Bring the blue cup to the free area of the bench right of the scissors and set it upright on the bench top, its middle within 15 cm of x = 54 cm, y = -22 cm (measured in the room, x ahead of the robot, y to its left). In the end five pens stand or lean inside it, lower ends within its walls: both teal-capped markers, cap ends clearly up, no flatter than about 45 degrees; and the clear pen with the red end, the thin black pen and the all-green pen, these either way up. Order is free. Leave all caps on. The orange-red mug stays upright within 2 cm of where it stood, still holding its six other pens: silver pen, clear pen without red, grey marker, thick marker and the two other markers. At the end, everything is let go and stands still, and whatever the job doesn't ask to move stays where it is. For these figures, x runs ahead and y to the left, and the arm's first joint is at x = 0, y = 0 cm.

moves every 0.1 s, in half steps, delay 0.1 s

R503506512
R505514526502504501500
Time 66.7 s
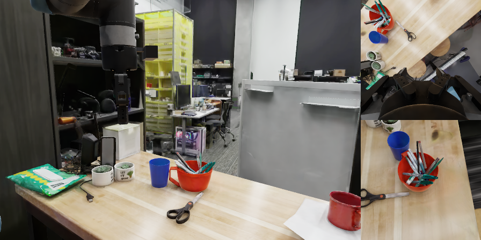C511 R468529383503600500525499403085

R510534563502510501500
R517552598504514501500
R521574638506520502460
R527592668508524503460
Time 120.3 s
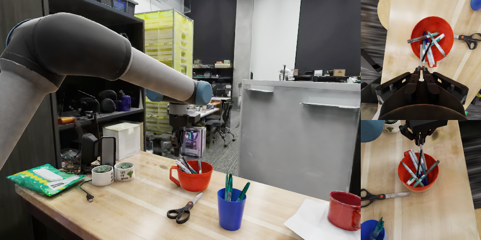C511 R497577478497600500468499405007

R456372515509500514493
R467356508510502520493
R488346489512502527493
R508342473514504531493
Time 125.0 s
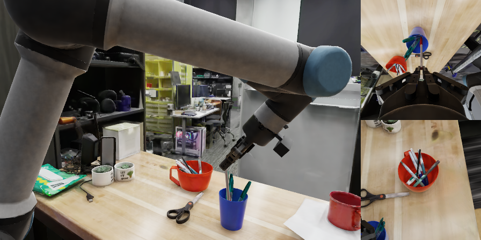C511 R532565405448580530450500414007

R502522494499500502508
R501516496499500502508
R501512496
R501510496
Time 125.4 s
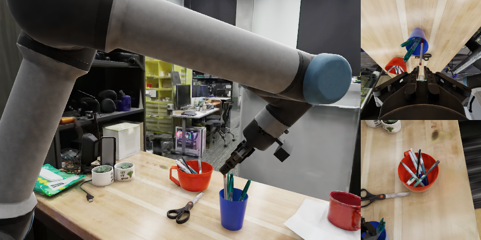C511 R533566405448580530450500414015

R501508496
R501506496
R500504497
hold
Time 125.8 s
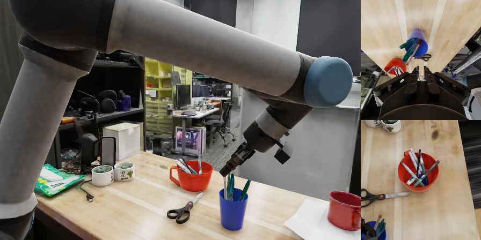C511 R533567404447580530450499414015

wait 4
R500496503
R499494504
R498488506
R497482510
R488478529495502494500
R481478546491504486500
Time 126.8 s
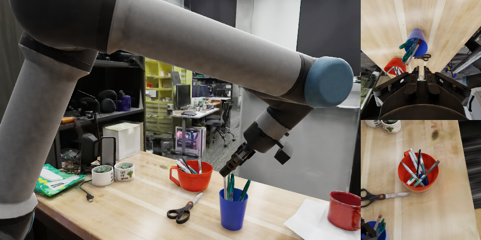C511 R532567405447579530449498414015

R465484584479508472500
R452490614468510456500
R437498648458514443500
R427504670449516432500
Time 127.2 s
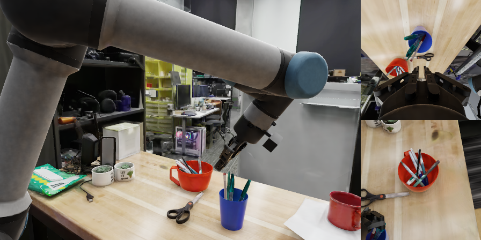C511 R528566415458588522447496416015

R419506687445518424500
R415508696443520420500
R414508701442520417500
R415508704442522417500
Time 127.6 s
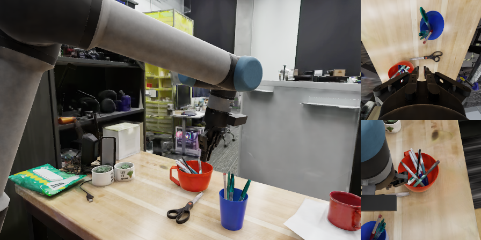C511 R519568436488599500439493421015

R415510699446520419500
R417510693448518423500
R424516671456514435500
R431522651465512446500
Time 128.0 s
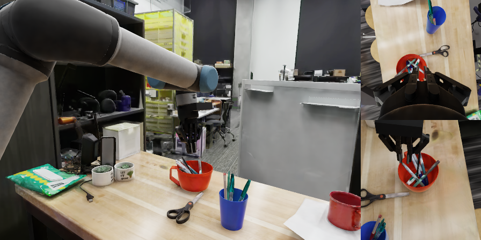C511 R510569459519595476431496428015

R444528621476508465500
R456532595487504478500
R467530568494502488500
R477524548496500495500
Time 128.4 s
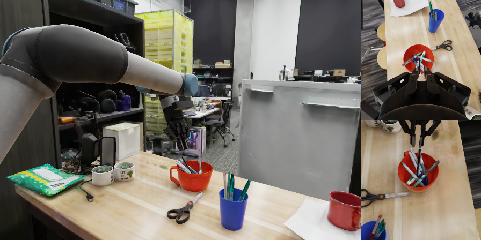C511 R504573473531589467428499430015

R484516531
R490510517
R493506512
R495504506
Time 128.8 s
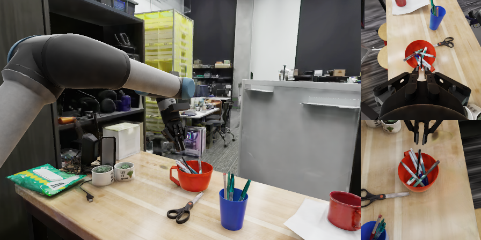C511 R503575476532588466428499430015

R496502505
R496500505
R496500505
R498500503
hold
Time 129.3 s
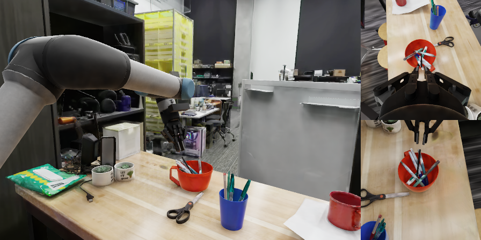C511 R502575477532588466428499430015

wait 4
R502502497
R504506495
R510514490503498502500
R514522485504498505500
R519528482505498506500
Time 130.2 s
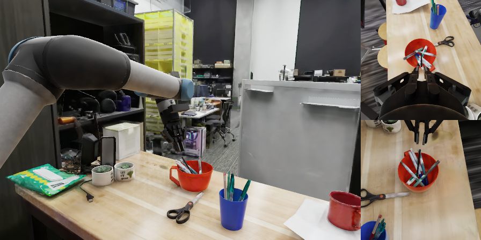C511 R502576476532589466429499430015

R521528478505498506500
R521526478506498505500
R520522480
R518516483
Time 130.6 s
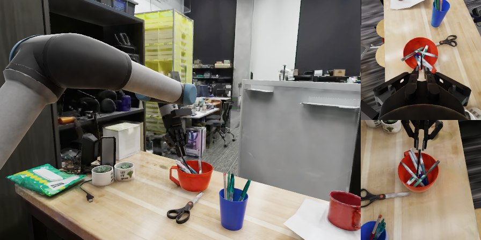C511 R504581474530590468430498429015

R512510487
R510504490502500501485
R508498493500500500485
R506496495500500500485
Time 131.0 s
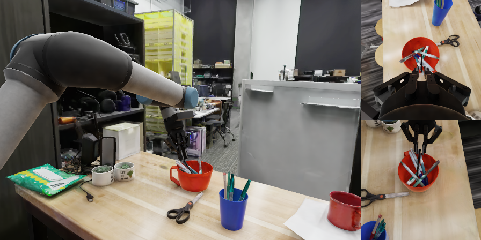C511 R505583473530590469430498429015

R505494496
R505494496500502500495
R505494496500502500494
R502494497501502498494
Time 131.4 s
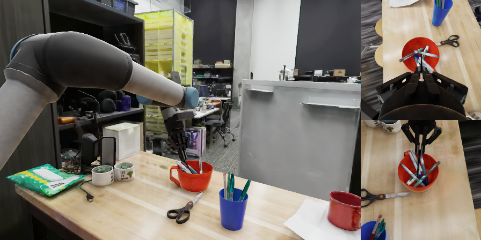C511 R506583473529590468430498429006

R501494498
R500496500
hold
hold
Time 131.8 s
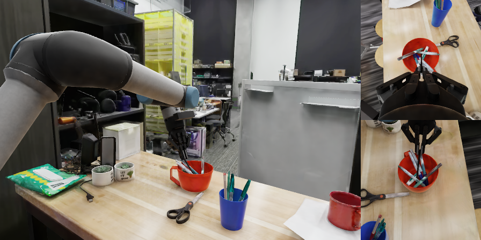C511 R506582472530590469429499429006

R496494505
R491488508502498501494
R480470520502498504494
R470454530504498505494
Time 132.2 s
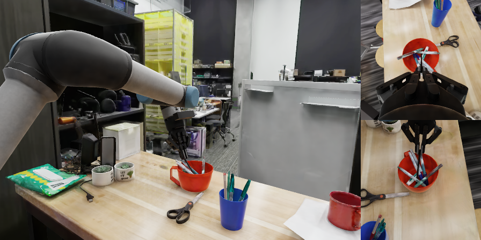C511 R506581473530590469429499430006

R458430539507498508494
R452412544508496509494
R457388530515492516494
R466368515520488523494
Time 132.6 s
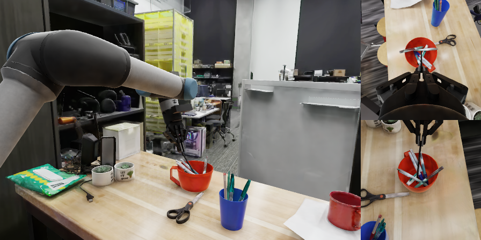C511 R501571477526593473430499429006

R486354482524480531494
R504344455528474536494
R521358418527466538494
R536372389527460538494
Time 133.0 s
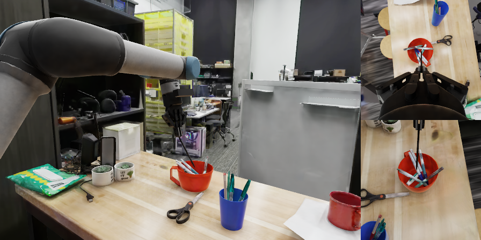C511 R501553473515598485437498422006

R550402357521454536494
R559426332518448533494
R567446315514444531494
R571458303510442530494
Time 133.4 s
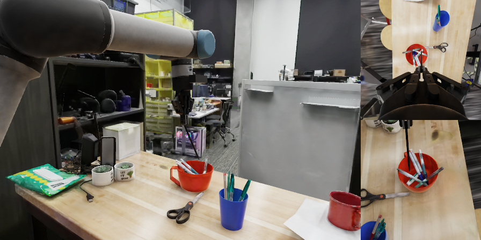C511 R507543457505600494452497412006

R573466297510442530494
R573470292508440529494
R573470292508440529494
R571470293508440529494
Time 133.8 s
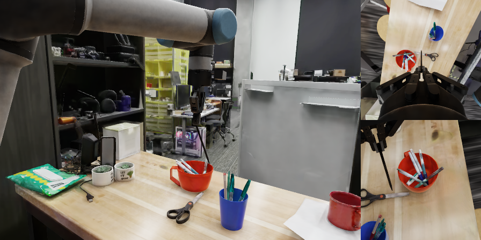C511 R517538432494600498476496403006

R565474311508446526494
R560476327509450524494
R545482366507462520494
R534486398506470515494
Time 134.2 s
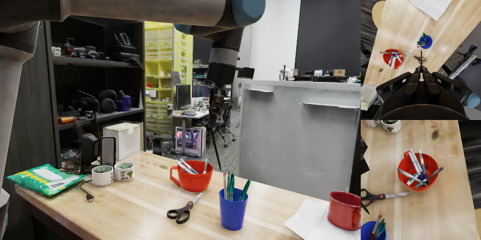C511 R525535408483599498500498400006

R521492436503482510494
R513494462502488507494
R507496480500494503494
R503498492
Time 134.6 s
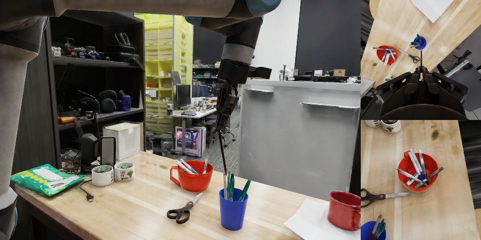C511 R527534402480598498505499400006

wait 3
R503504500
R507508498
R515520496
R522530494499502502494
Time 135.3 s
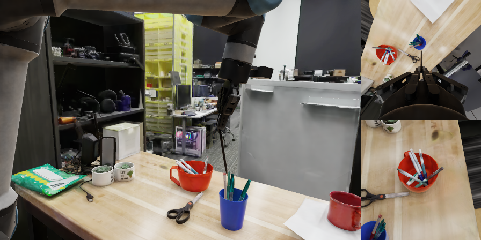C511 R528534401480598498506500400006

R531558496
R536584495
R538618496
R538644499
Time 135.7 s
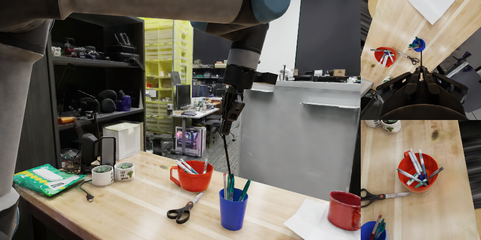C511 R532542401480598498506499400006

R536648499
R533646500
R527628500
R522614501
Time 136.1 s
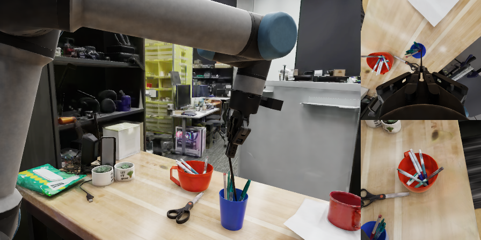C511 R536558401480598498506499400006

R516590499
R510570500
R507550500499502502519
R503534500499502502519
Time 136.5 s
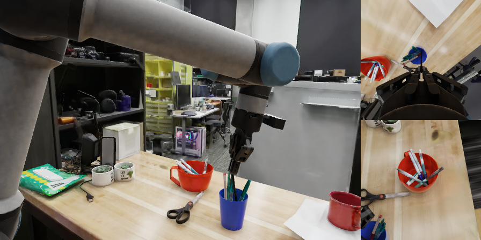C511 R538566401480598498505499400006

R502522501499502502519
R500516500499502502519
R500512500499502502512
R500512500
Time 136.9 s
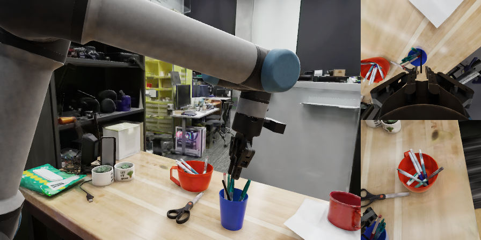C511 R538568401480598498505499400024

R498510499
R498508499
R498504499
hold
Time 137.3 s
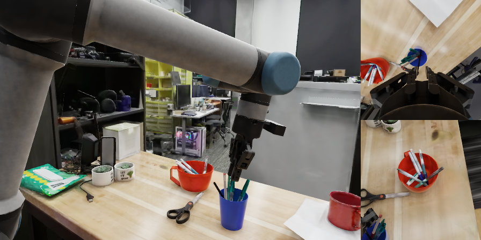C511 R538569401479598498504499400025

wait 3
R502494501
R502488501
R500476500
R500462500
R495446504502498494500
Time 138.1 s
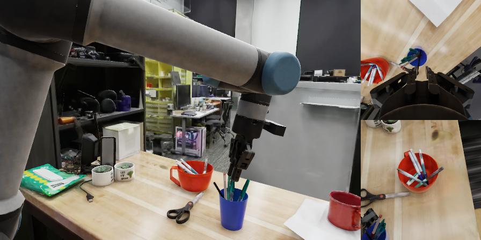C511 R538568401479598498504498400025

R488432506503498490500
R475418514503498480525
R461408518503500472525
R456408522504500468525
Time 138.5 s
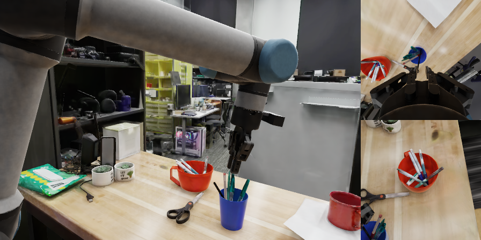C511 R536559402485599498504499400031

R453412522505500466525
R460428520504500471513
R467444518502500477500
R476462512502500484500
